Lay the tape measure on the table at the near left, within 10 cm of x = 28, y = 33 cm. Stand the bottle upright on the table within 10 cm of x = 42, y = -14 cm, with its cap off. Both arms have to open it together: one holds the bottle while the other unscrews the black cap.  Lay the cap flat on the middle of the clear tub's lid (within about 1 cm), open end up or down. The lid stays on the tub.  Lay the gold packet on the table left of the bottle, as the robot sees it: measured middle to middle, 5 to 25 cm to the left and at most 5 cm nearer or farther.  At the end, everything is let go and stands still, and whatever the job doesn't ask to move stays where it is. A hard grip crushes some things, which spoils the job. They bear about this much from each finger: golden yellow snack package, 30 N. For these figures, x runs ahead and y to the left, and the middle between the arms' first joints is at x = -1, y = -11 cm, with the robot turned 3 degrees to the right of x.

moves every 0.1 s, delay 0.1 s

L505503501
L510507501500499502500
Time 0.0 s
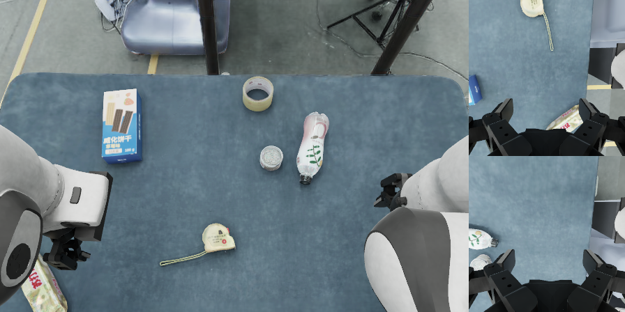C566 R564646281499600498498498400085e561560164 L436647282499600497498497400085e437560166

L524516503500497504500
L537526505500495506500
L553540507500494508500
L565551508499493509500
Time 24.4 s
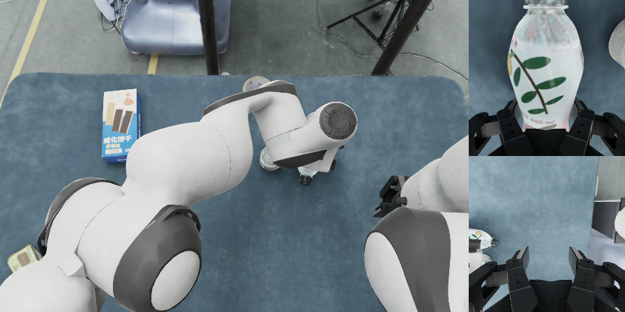C566 R564646281499600498498498400051e561560164 L553711356508594533403500525062e466603271

L501495500499499499460
L501489500497498498460
L500471499494495496490
L500453499491493495490
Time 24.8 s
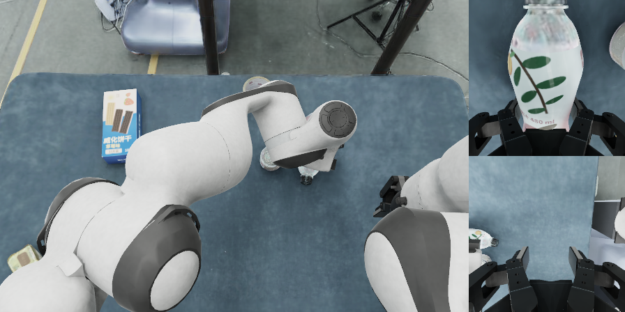C566 R564646281499600498498498400051e561560164 L553711356509595531403502523061e465602271

L492438494485487490490
L484428489480481486490
L473436481476477483490
L465449474475475482490
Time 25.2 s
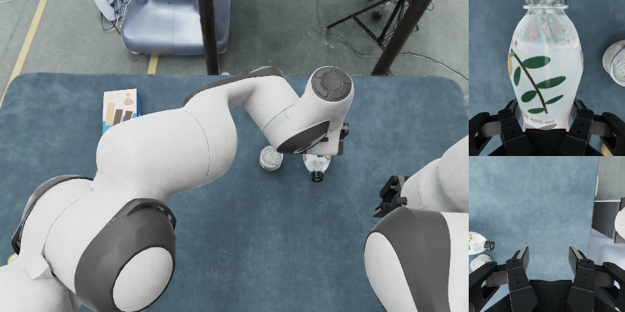C566 R564646281499600498498498400051e561560164 L552697352517598514401516505061e458596270

L460466468473475482490
L458477464472474482490
L459484461472473482490
L460486461472471482490
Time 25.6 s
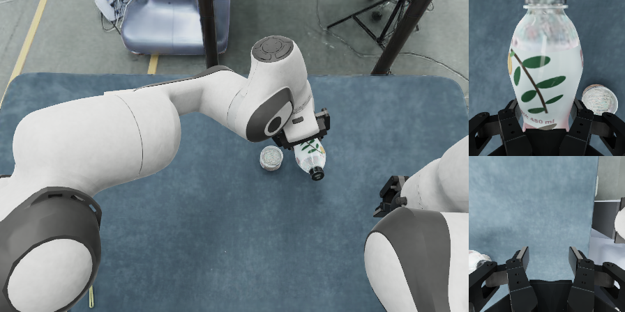C566 R564646281499600498498498400051e561560164 L542687342535593491409532473061e441588268

R494500503 L461488463472470482490
R489500505500501500500 L461489464472469482490
R473500513500503500500 L461491465472469482490
R457500520500505500500 L462492466472469482490
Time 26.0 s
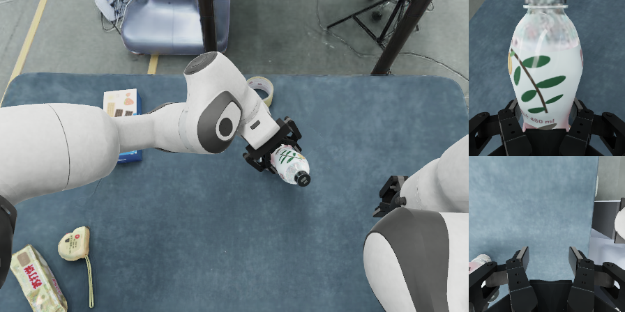C566 R563646281499600498498498400051e561559165 L529686329557578476428534440061e421585264

R437500531501506500500 L464494467471469482490
R424501539500507500500 L467495468470469480490
R416503544499508500500 L471499471470469479490
R413505547498509501500 L473501473471469478490
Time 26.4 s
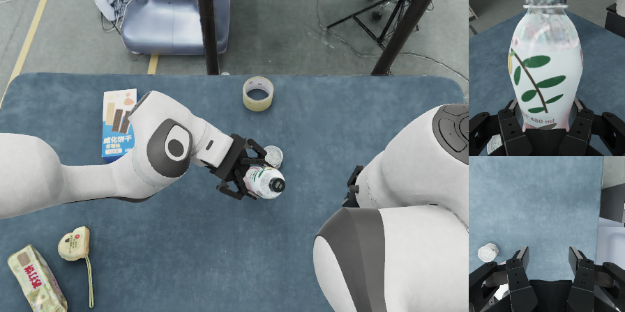C566 R547645286501600501493501400051e560558170 L515687315576561475454521414061e402586257

R413508548498509501500 L480505480476473480490
R413510549498509502500 L486507487480478481490
R421514545498509502500 L495506497487484485490
R428516540498508503500 L502507505493489488490
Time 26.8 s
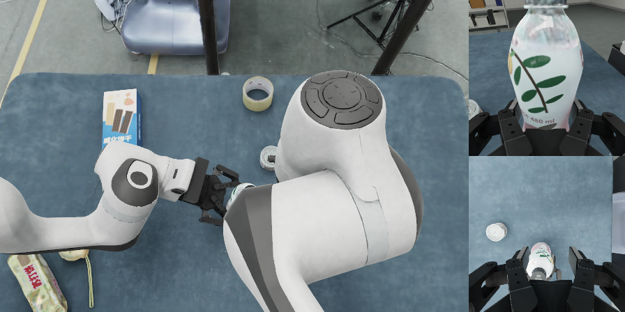C566 R523646297502600502485502401051e557553185 L506692304589543482479502402061e385595251

R445518531498507502500 L506506511497493492490
R460519525498505502500 L508504514499495494490
R476517517499504501500 L508501514501496495490
R487515512 L507500515501497496490
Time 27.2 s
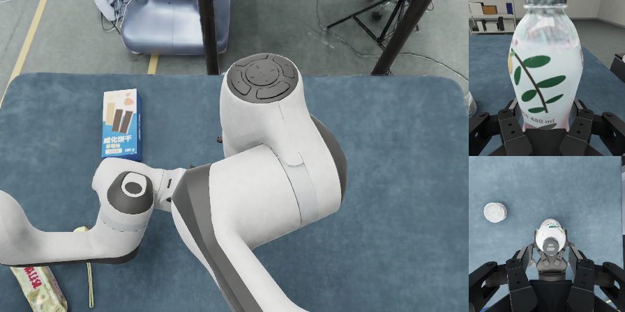C566 R506651304500600500480500402051e554552199 L505696302592537485485498401061e380602250

R493510509 L507499515502497496490
R495506507 L507498515501498497490
R495504506 L507497515501498496490
R496503505 L507497515501498496490
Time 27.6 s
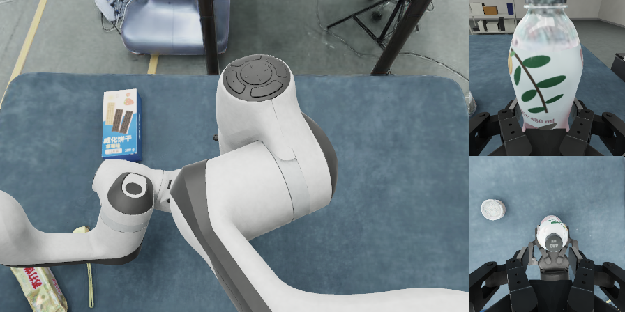C566 R505654305499600499479499402051e554552203 L505697302592537485485498401061e379603251

R496503505 L507497515501498496490
R496503505 L506497515501498497490
R496503505 L505498512501498497490
R496503504 L503499507
R496502504 L502500502
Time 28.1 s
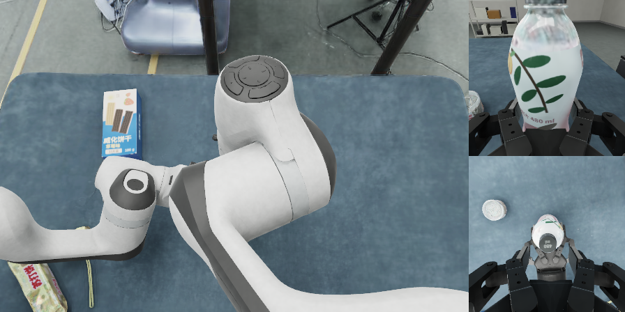C566 R505654306500600500478500402051e553552203 L507696306593535487487499401061e379605252

R497501503
R499500502 L499500498
L498500498
L498499498
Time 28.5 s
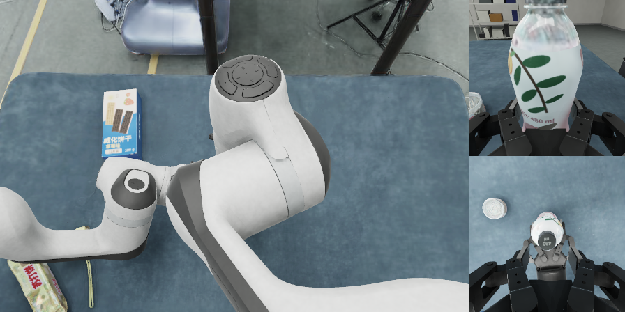C566 R504655307500600500478500403051e553552204 L507696306594533488487500401061e379607252

L498499498
L498499498
L498499498
L498499498
L498499498
L498499498
L498499498
L498499498
L498500498
L498500498
L499500498
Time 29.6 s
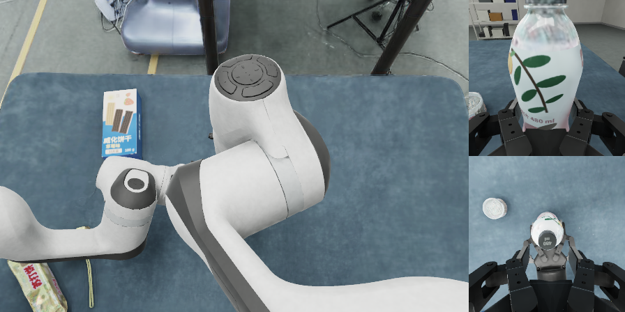C566 R504655307500600500478500403051e553552205 L507696307593534488487500401061e379606252

L499500498
hold
hold
hold
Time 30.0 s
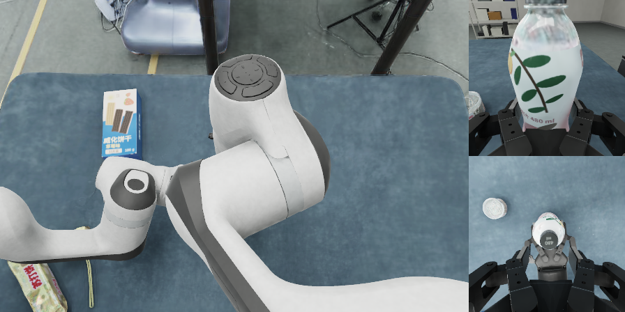C566 R504655307500600500478500403051e553552205 L507696306593535488487500401061e379606252

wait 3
R502502499
R502505499
R502506499
R503509499
R503511499
R502511500
R502512501
